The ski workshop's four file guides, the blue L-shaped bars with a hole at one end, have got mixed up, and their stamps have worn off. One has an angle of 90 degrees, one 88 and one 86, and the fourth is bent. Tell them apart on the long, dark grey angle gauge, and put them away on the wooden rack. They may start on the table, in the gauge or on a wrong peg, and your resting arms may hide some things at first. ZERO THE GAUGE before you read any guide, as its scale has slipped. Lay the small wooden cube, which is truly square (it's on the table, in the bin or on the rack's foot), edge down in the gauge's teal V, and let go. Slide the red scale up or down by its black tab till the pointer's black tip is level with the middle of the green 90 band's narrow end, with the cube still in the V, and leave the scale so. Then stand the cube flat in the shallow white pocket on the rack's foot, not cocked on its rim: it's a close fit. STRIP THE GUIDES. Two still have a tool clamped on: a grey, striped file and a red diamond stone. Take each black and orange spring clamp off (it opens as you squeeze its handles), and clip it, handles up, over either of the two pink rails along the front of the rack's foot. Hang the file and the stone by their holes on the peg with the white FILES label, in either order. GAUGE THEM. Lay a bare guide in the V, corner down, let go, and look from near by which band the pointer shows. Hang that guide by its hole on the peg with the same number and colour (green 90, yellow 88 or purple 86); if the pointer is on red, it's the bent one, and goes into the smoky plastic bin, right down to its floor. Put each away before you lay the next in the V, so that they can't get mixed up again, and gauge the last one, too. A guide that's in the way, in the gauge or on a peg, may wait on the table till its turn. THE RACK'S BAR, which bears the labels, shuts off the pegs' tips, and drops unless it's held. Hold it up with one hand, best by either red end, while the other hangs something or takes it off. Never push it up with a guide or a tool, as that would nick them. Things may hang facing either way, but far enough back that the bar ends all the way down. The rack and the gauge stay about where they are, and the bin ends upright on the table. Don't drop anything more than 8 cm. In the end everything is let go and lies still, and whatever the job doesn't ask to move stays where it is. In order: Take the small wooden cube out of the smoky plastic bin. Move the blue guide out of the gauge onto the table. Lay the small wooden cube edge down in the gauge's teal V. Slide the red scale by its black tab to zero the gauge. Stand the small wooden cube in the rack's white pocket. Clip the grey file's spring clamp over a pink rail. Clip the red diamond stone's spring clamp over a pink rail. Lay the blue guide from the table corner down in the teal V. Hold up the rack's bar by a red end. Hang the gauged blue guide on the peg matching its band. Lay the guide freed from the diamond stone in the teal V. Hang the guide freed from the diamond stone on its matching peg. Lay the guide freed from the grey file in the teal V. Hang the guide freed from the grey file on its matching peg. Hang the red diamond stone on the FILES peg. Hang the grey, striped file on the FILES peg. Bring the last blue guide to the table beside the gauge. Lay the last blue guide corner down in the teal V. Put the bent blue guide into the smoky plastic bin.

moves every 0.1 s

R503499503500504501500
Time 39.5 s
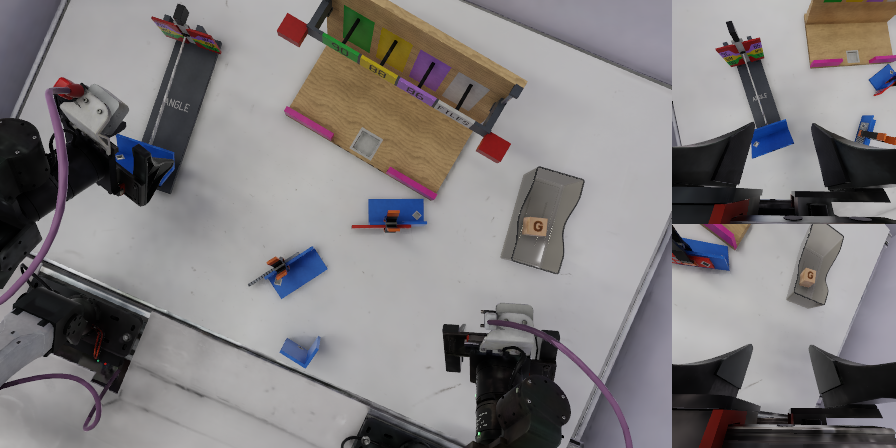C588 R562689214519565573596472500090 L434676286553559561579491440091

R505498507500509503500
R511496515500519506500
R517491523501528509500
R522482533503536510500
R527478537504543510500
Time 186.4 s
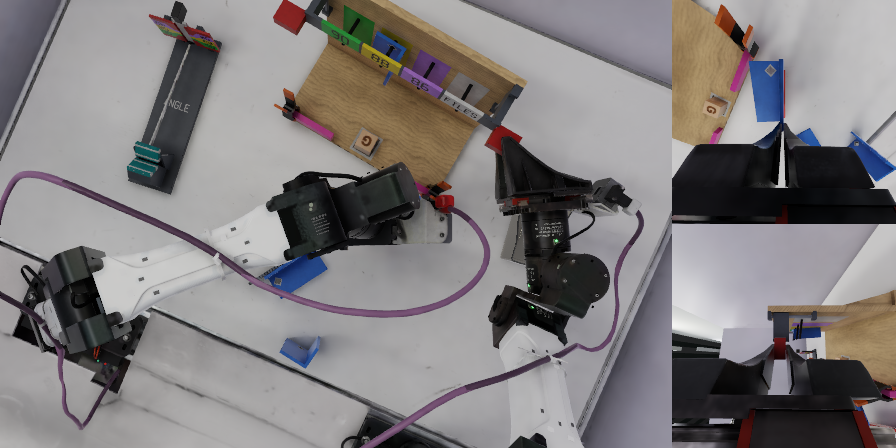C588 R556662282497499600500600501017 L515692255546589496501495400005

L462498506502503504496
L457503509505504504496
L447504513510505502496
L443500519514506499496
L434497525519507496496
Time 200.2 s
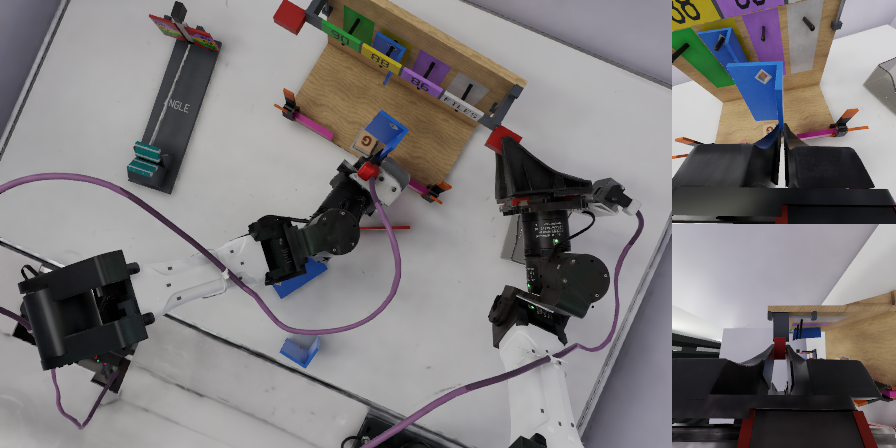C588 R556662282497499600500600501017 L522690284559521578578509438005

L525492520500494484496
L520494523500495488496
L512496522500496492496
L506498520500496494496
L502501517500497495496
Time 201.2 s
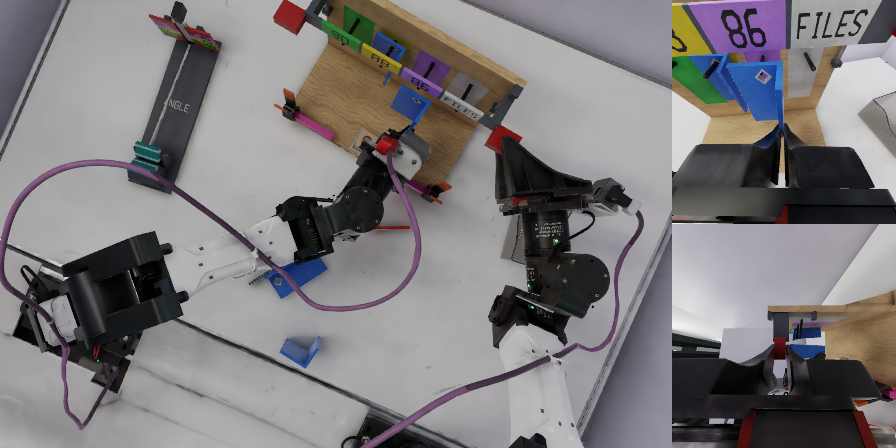C588 R556662282497499600500600501017 L531688293558514581581501442005

L499506505
L499506504
L499506504
L499506504
L499505504
L499502503
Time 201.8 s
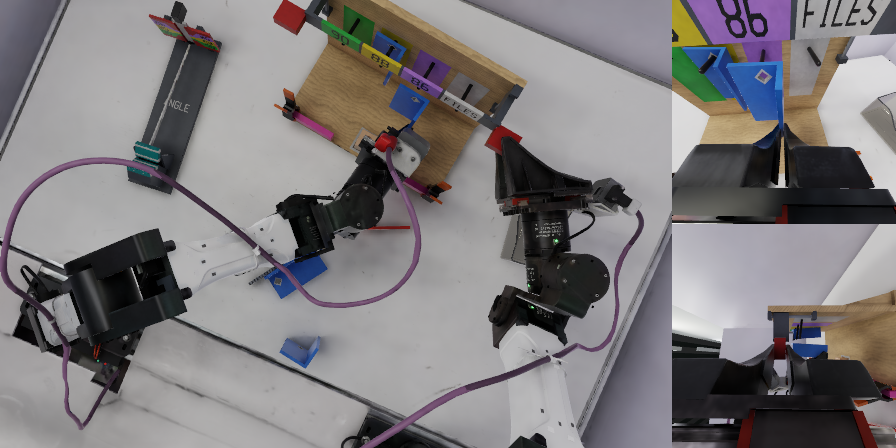C588 R556662282497499600500600501017 L531690293557515581581501442005

L500498502
L501496501
L501496500
L501496500
L501497500
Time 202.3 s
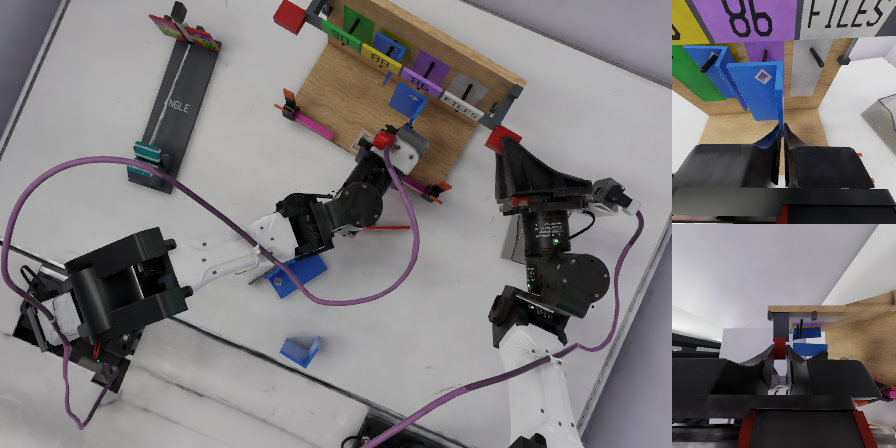C588 R556662282497499600500600501017 L531690294557514581582499442005

L500498500
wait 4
L500500501
L500500502500501500496
L500501503
L500501503499502499496
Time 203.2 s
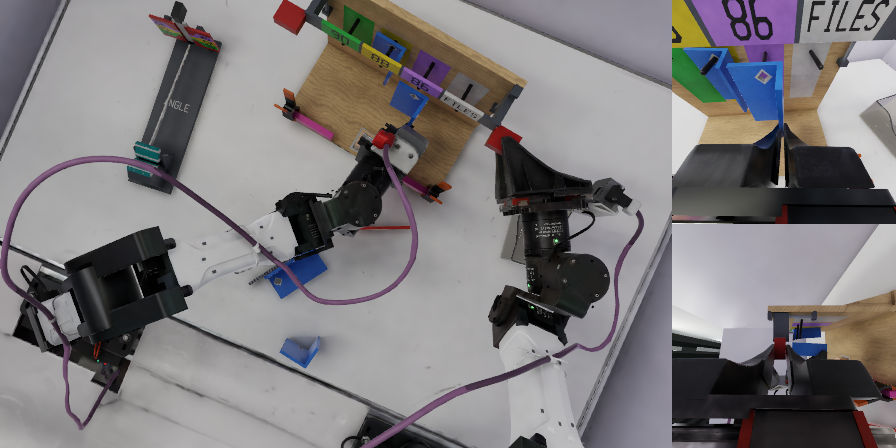C588 R556662282497499600500600501017 L531689294558514580581499442005

L501501504
L501502503
L502502503
L503502503
L503502503
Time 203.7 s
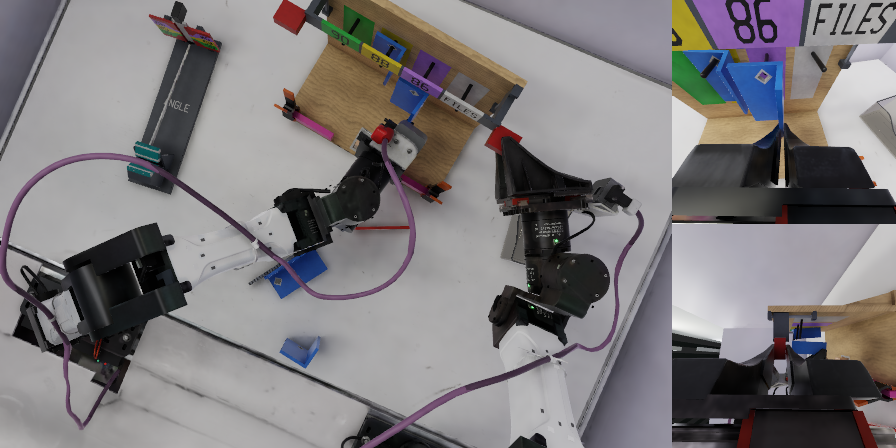C588 R556662282497499600500600501017 L531689295559514580581498441005

L503502503
L502502502
L502503502
L502503501
L501503501
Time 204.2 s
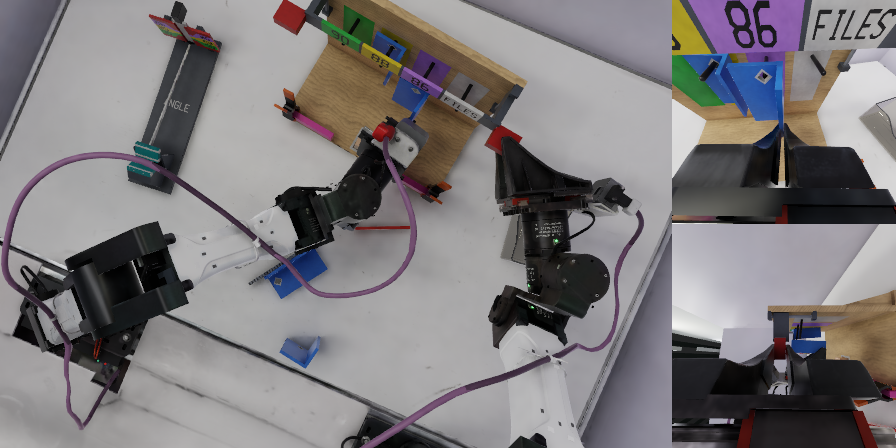C588 R556662282497499600500600501017 L532689296559513580580498441005

L501504501
L500503501
hold
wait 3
L501501501
L502501502
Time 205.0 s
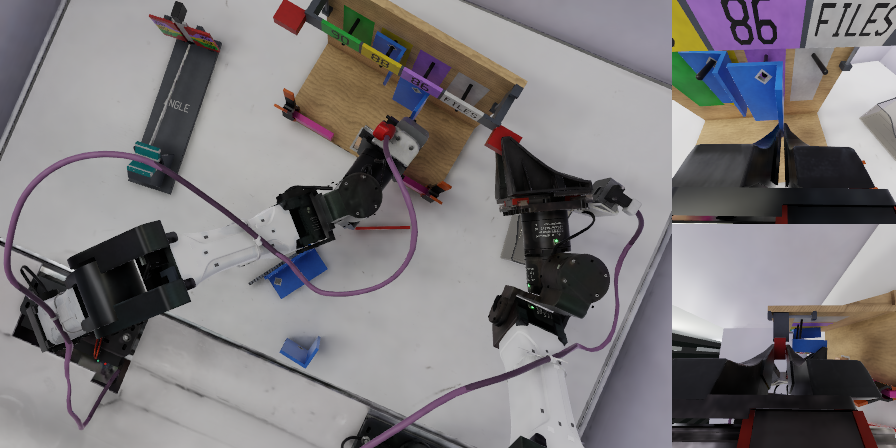C588 R556662282497499600500600501017 L532689296559513580581497441005

L503501504
L504502506
L506502509501500500496
L507503512
L508503513502500500496
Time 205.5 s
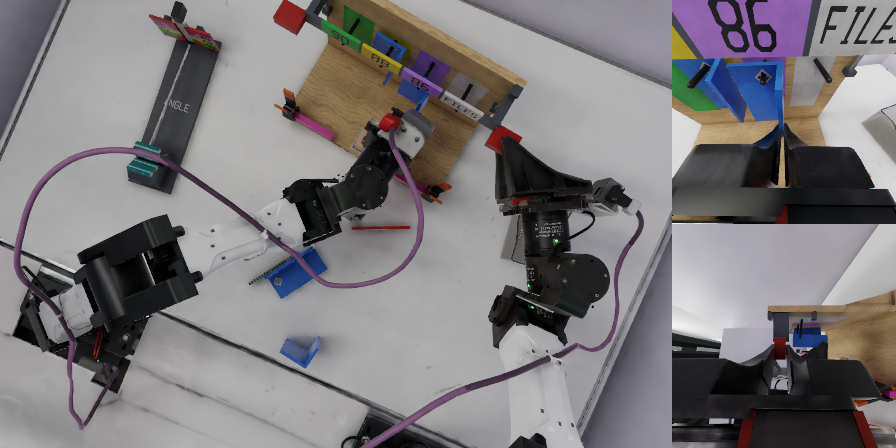C588 R556662282497499600500600501017 L534690300559512580581496441005

L508503514503500500496
L507504514503500500496
L507503513503501501496
L505501509503501501496
L502500505503501502496
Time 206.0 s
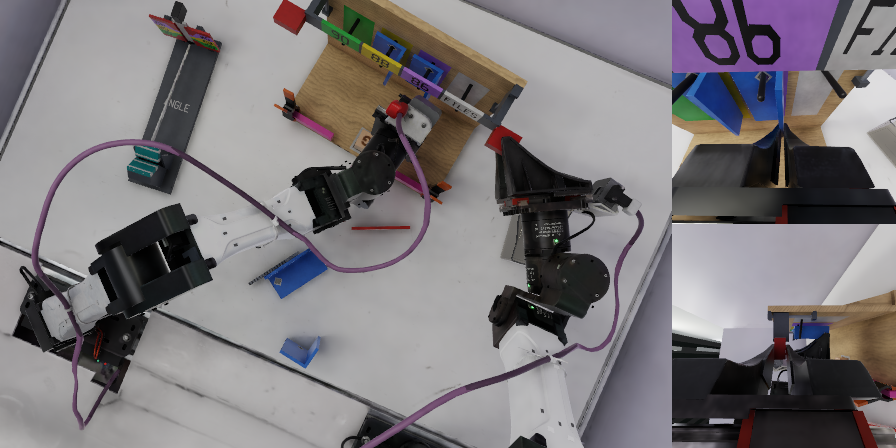C588 R556662282497499600500600501017 L537691304559510580581495441005

hold
hold
hold
L499500500502500501515
L500500500501500501515
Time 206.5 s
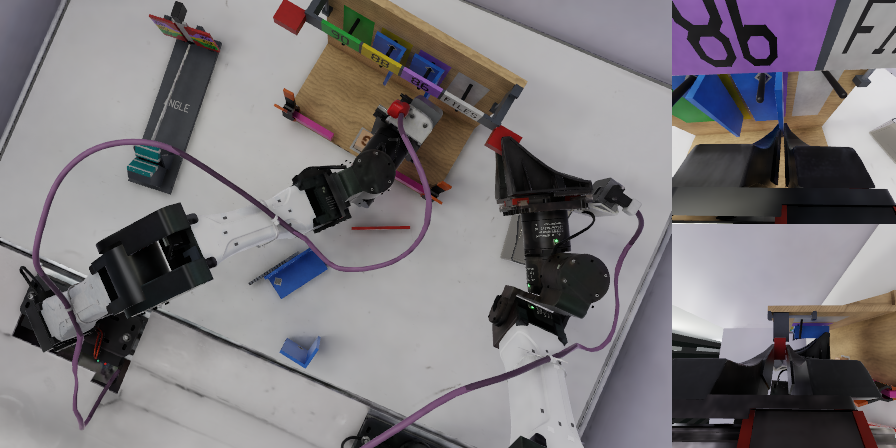C588 R556662282497499600500600501017 L537691305559510580581497441011

L500500500501500500514
L499502500
L499503500
L499504499
L499505499
L499505499
L499505499
L499505499
L499504499
L499504500
L499504499
L499504499
L499504500
L499504499
L499503499
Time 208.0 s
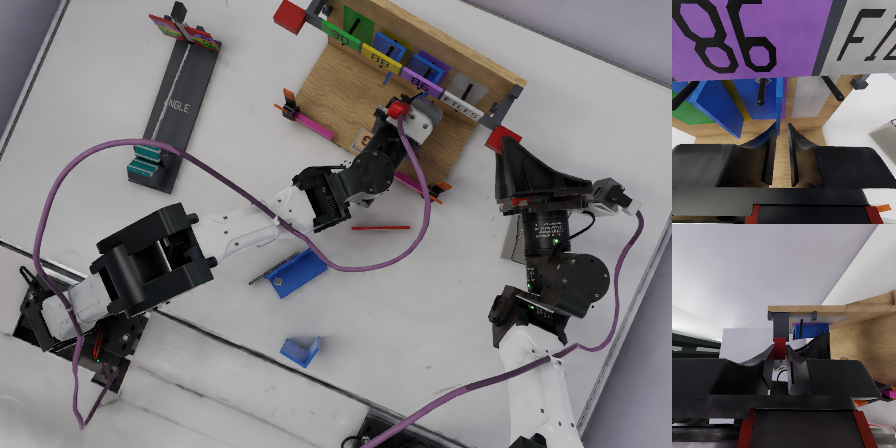C588 R556662282497499600500600501017 L538690305559509580581497441019

L499503499
L499502499
L499502500
L499502499
L499502499
L499502500
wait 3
L496498493
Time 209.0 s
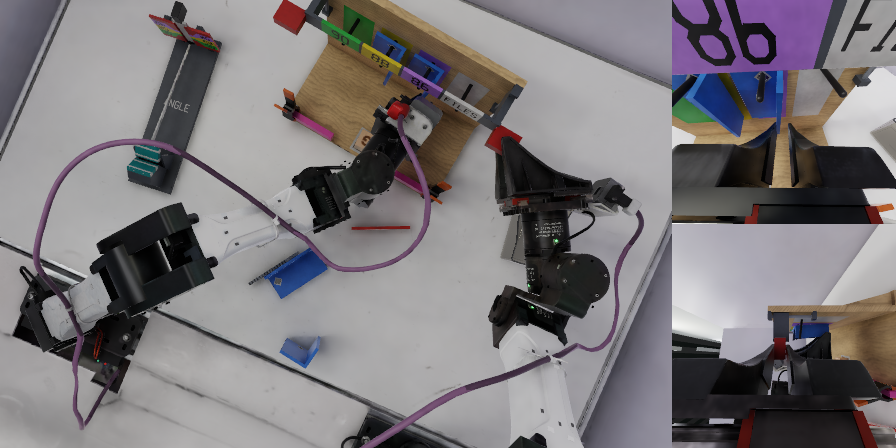C588 R556662282497499600500600501017 L537691305559510580581498441019

L492497486
L486495475500501501500
L484480469500501498500
L479464455497503499500
L476453447494504500500
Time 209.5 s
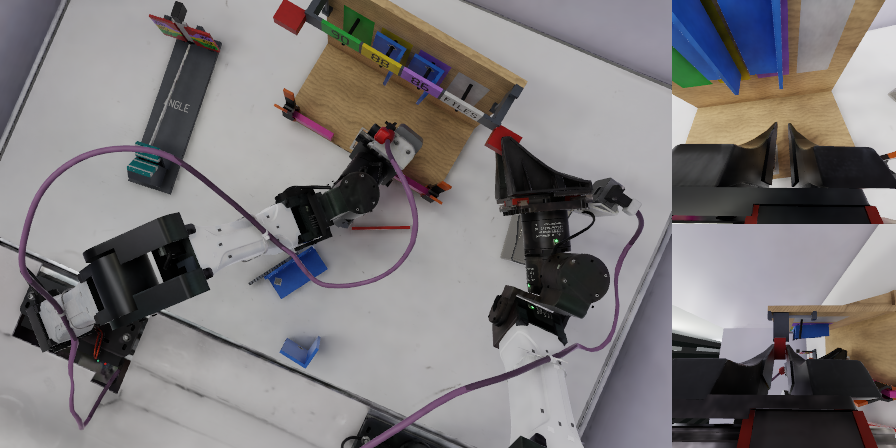C588 R556662282497499600500600501017 L528702294559523577579505438019

L468456440489506504500
L462469436485506509500
L456487433481507515500
L453502430478509520500
L451511431474511525500
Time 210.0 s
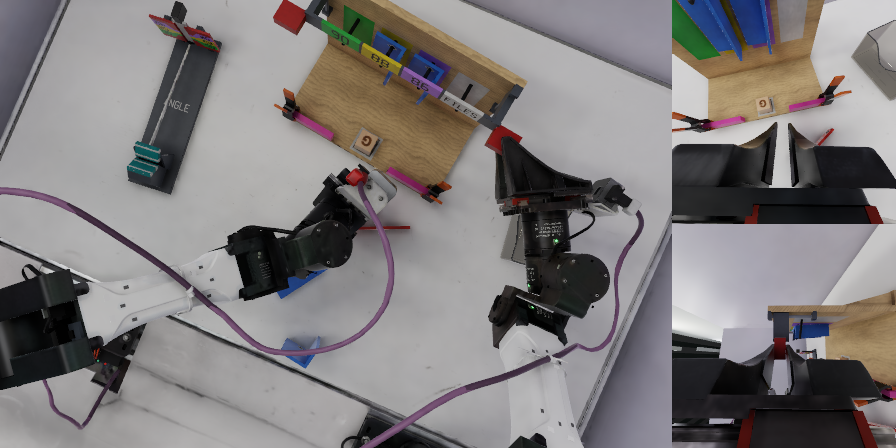C588 R556662282497499600500600501017 L514693271561544565572504430019

L449515434472512529500
L452516443471512530507
L455513449471512530507
L466505458475511525514
L471499464478509521509
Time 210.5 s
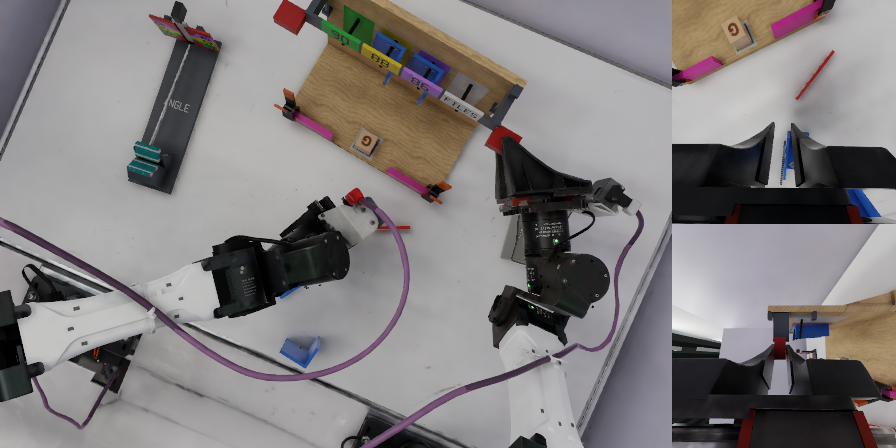C588 R556662282497499600500600501017 L499699253546580538560504420030

L477498472482507516507
L481499477486506513500
L488499485490504509500
L494498491494502505500
L499496496497501502500
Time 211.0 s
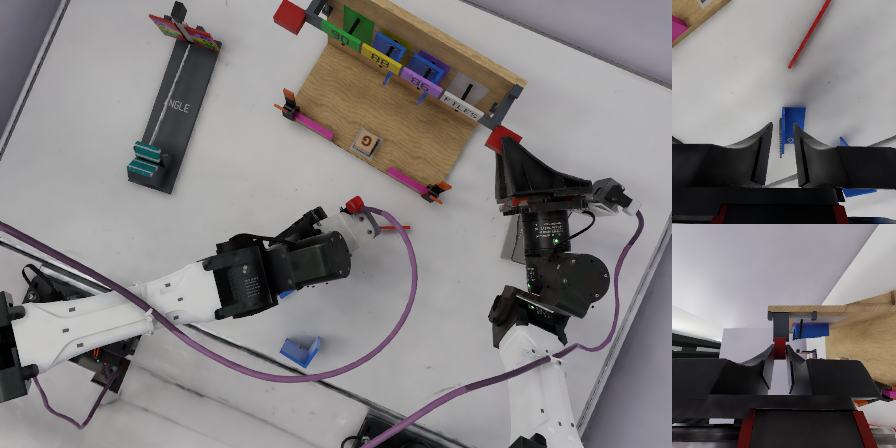C588 R556662282497499600500600501017 L492701246536590524555500416034

L502493500
L504493501
L504492501
L505493502
L503495501
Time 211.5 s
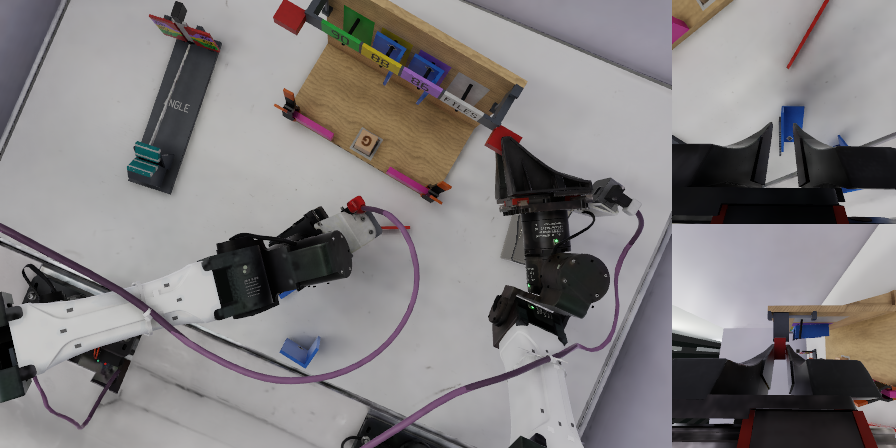C588 R556662282497499600500600501017 L493699246537590523554500416034

L501498501
hold
hold
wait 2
L500508500
L500515501
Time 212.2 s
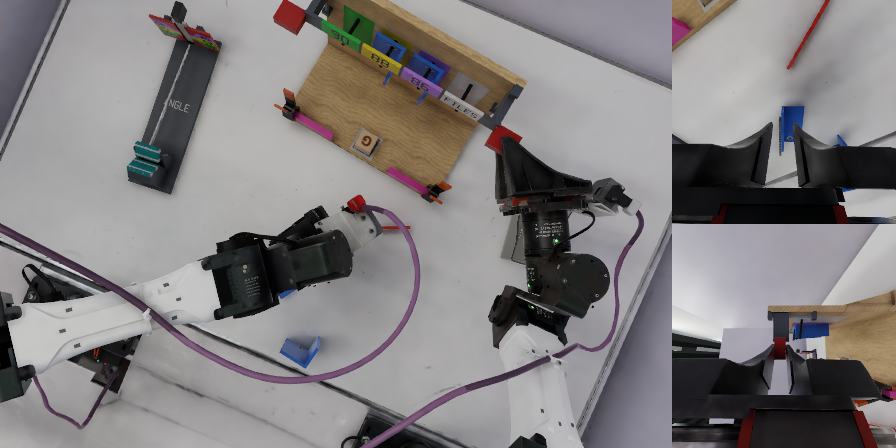C588 R556662282497499600500600501017 L493699246537590523555500416034

L500524501
L500531501
L498534500
L499531500
L501521500
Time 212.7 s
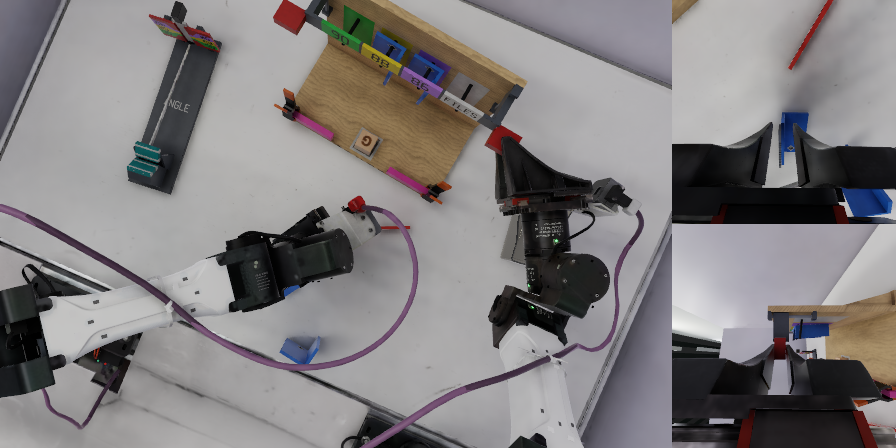C588 R556662282497499600500600501017 L493708247535591523555500416034

L501512500
L501507500
L499506499
L497507499
L496507499
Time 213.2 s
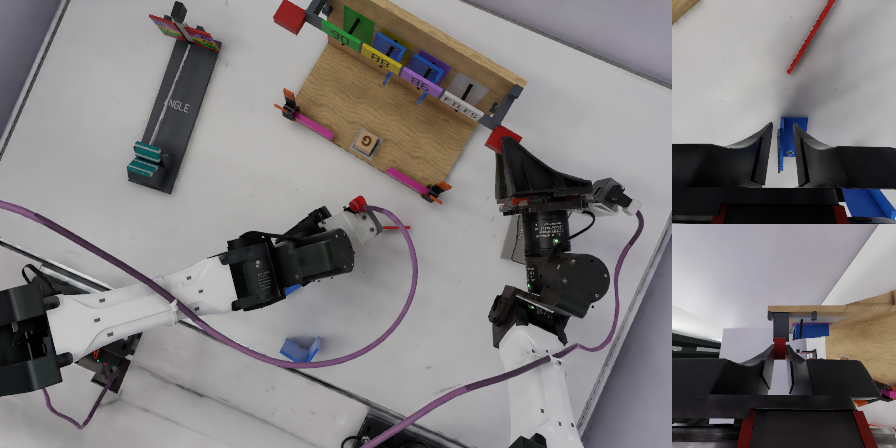C588 R556662282497499600500600501017 L494709247537590523555499416034

L496506499
L499503499
hold
hold
hold
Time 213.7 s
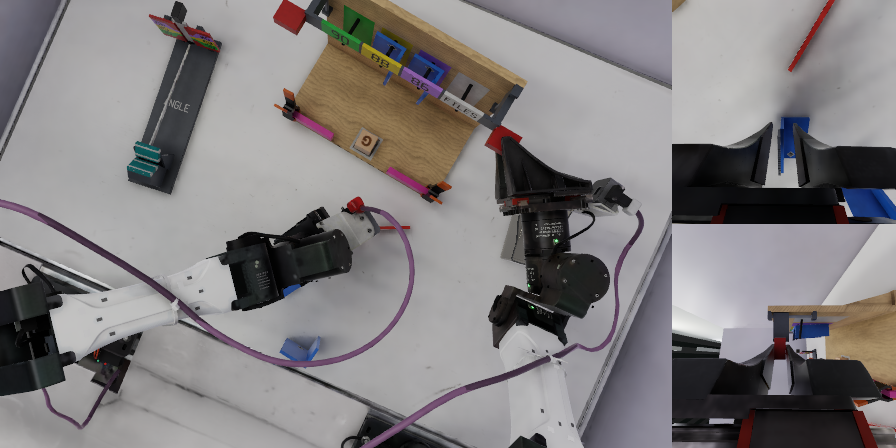C588 R556662282497499600500600501017 L493710247537590523555499416034

hold
hold
L499499500500501501466
L499499500500501501466
L499499500500501501478
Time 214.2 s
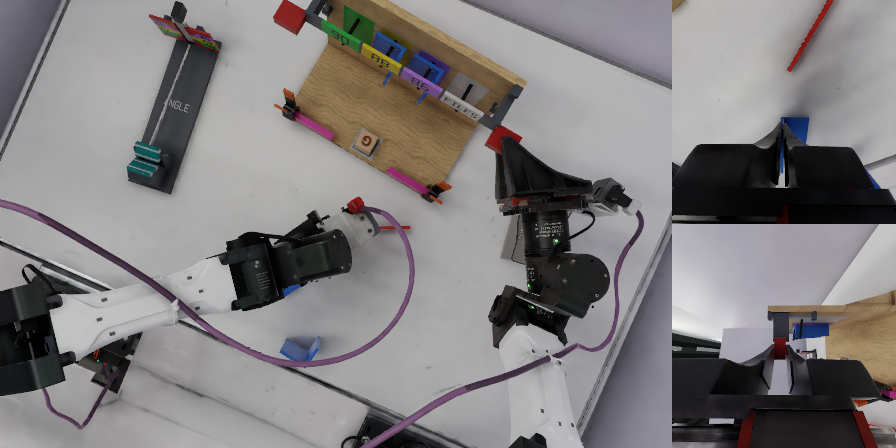C588 R556662282497499600500600501017 L493710247537590523554499416005

hold
hold
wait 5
L499490500
L500482500
L501474500
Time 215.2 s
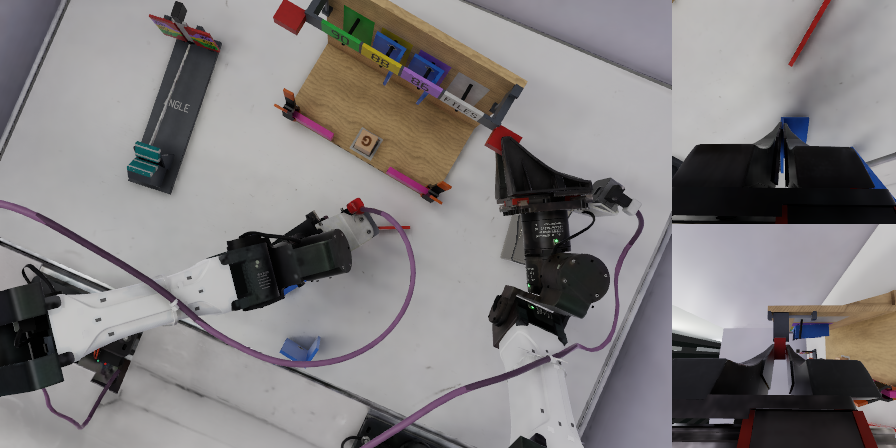C588 R556662282497499600500600501017 L492710246534591522554501416005

L504466501
L502465503501496495496
L498465504501494494496
L493468507501489491496
L489472511501484490496
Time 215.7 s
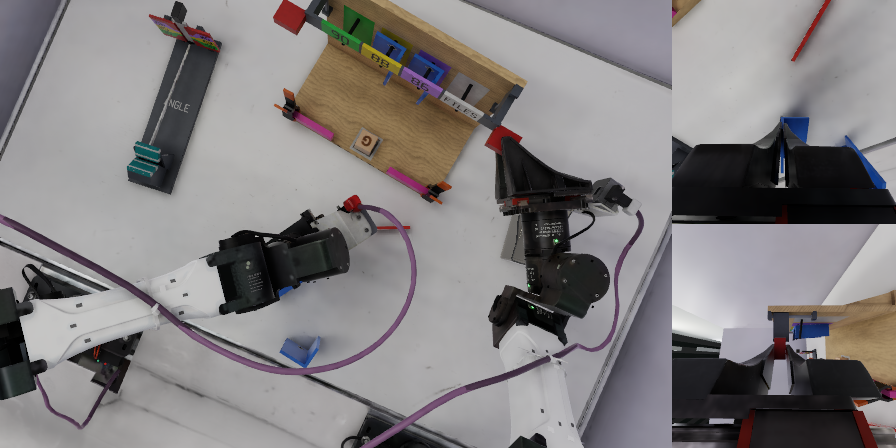C588 R556662282497499600500600501017 L490702247534591523556500417005

L477477516502475488496
L466483519502468487496
L456485523502460485496
L456481528503455481496
L457479531504451479496
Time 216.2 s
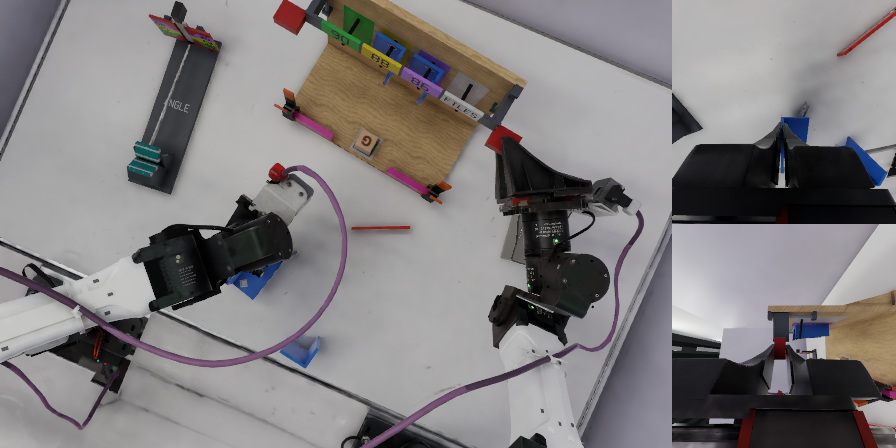C588 R556662282497499600500600501017 L472698253531589535582494443005

L457479532505450478496
L456481532506450478496
L454483532506450478496
L452484532507450477496
L451484532507450477496
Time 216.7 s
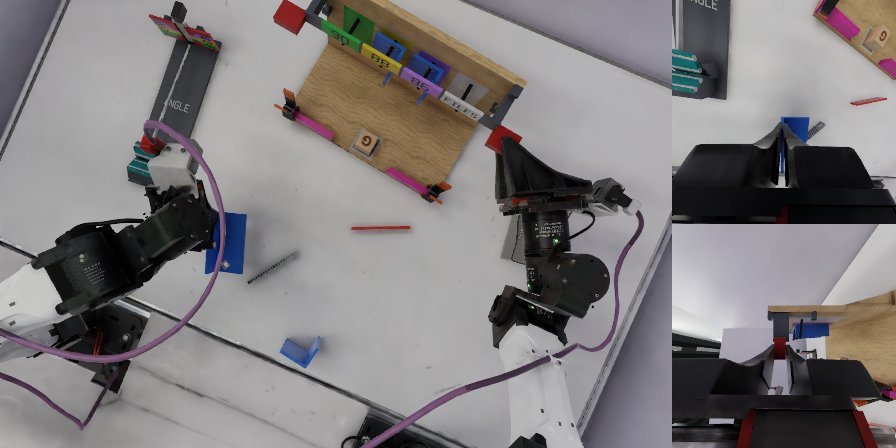C588 R556662282497499600500600501017 L452692262523581554597476494005

L449485532508450478496
L448486531509451478496
L446487530509452478496
L444489529510452479496
L445488529511453479496
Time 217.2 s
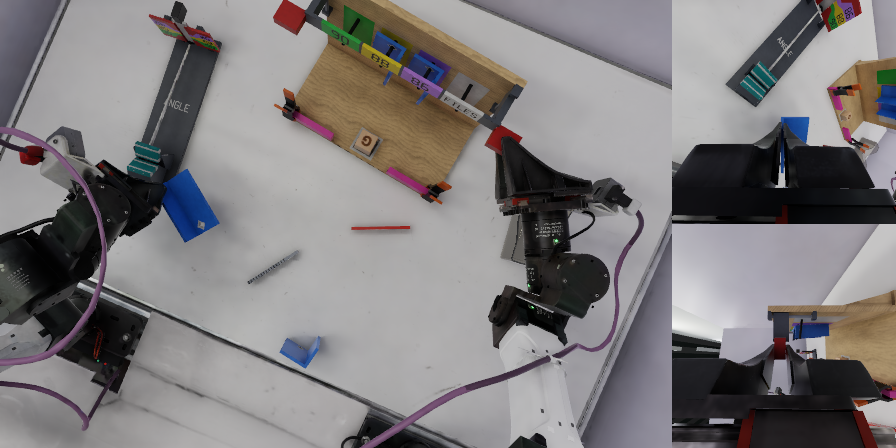C588 R556662282497499600500600501017 L431687272507572569577452542005

L446488529511454479496
L451490526511459481496
L456490524510462483496
L465492520510469486496
L472493518509474488496
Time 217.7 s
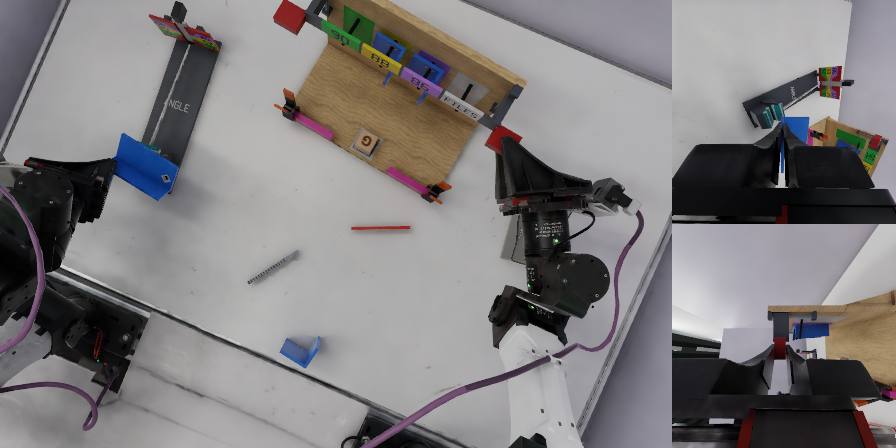C588 R556662282497499600500600501017 L414684279488568572542438566005

L476498515508478490496
L480500514509481490496
L486507513508485492496
L491511512509489494496
L496512512509492495496
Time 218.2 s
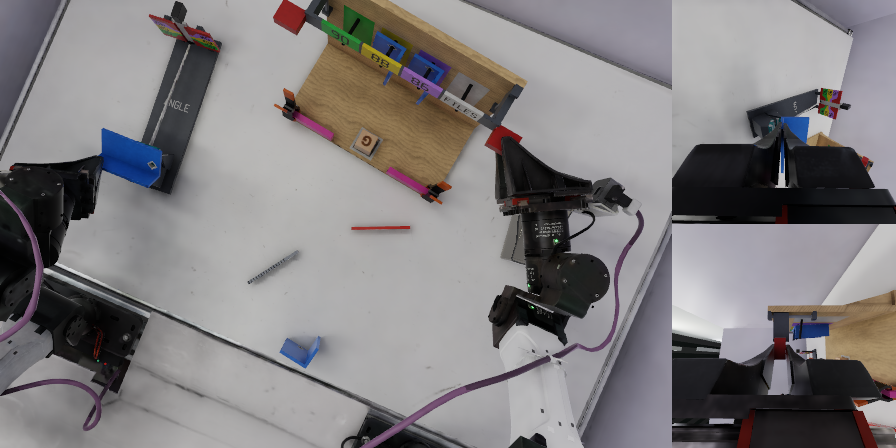C588 R556662282497499600500600501017 L408689280480569570528435571005

L498512512509494496496
L498505513509494496496
L499498514509495496496
L499493513509495497496
L499492512508495497496
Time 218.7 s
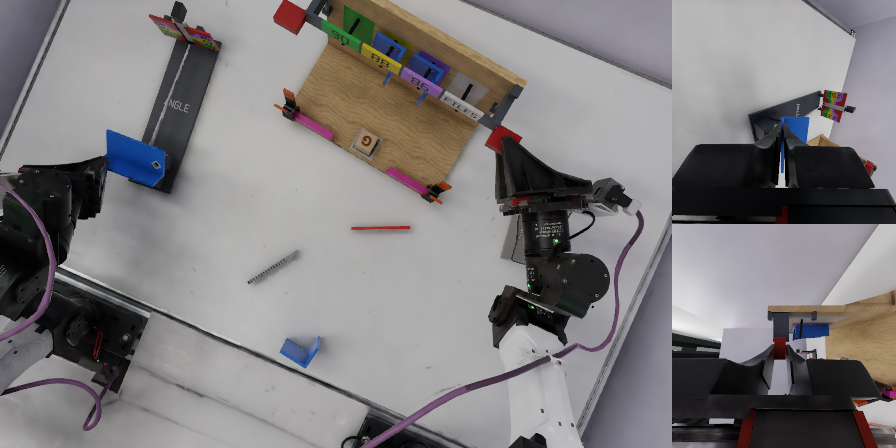C588 R556662282497499600500600501017 L408692281480568571527434570005

L499494510507495497496
L498494509507495497496
L499495509507496498496
L499496507505497499496
L499495505504498499496
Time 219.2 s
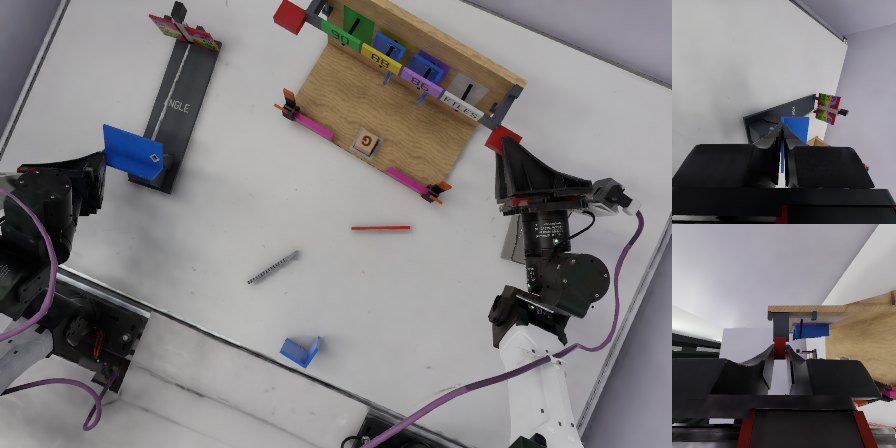C588 R556662282497499600500600501017 L408691283479565573523430568005

L500496503
L500498501
hold
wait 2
L501505499
L500510499
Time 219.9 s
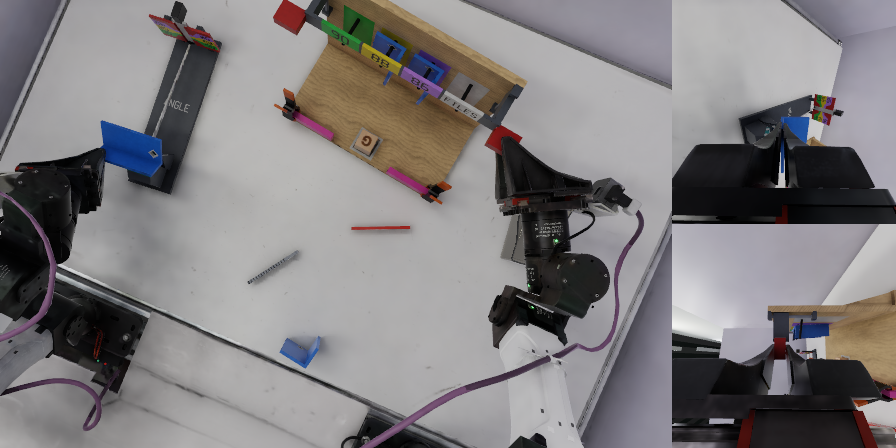C588 R556662282497499600500600501017 L408691284479563574522429567005

L500516499500500501496
L500519500
L501517502
L501514504502499500496
L502508504
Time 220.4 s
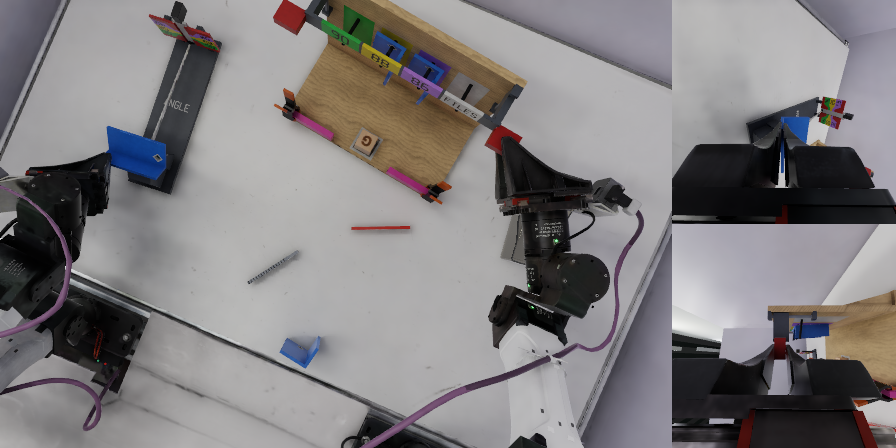C588 R556662282497499600500600501017 L407698283477564574522429568005

L502503503
L502499502
hold
L501501500500500500524
L501501500500500500524
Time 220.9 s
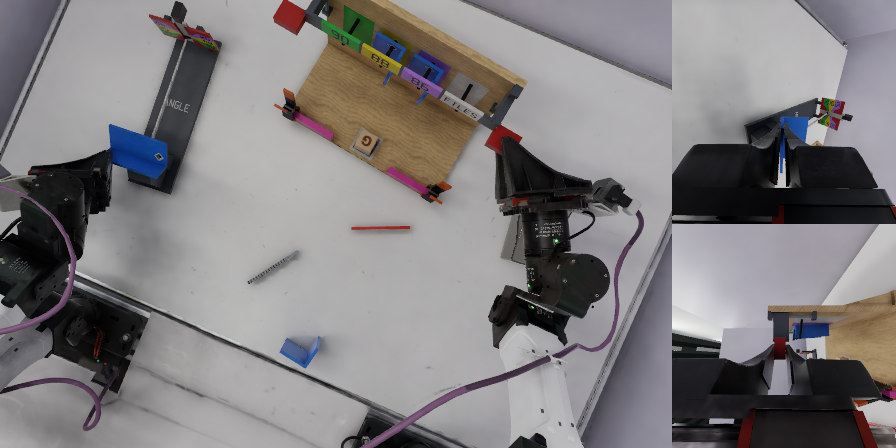C588 R556662282497499600500600501017 L407698284477562575521428566016

L501502499499500500521
L500503498
L499504497
L499504497
L499504497
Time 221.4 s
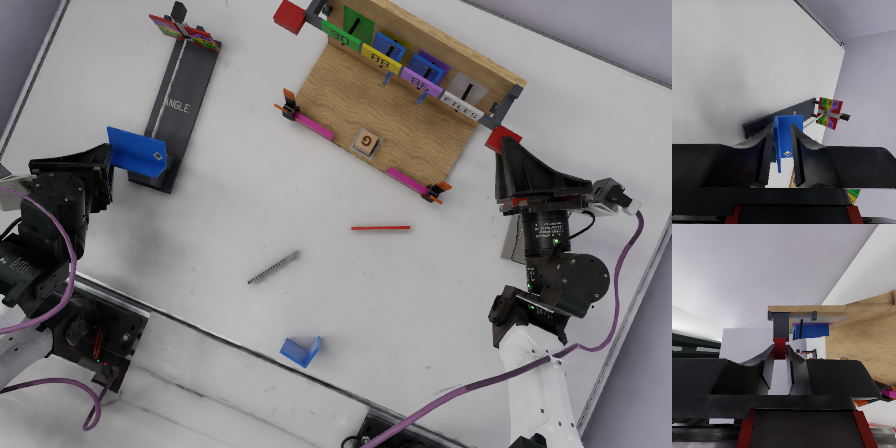C588 R556662282497499600500600501017 L407697284477562575520427566027

L499503497
L499502498
L499502498
hold
hold
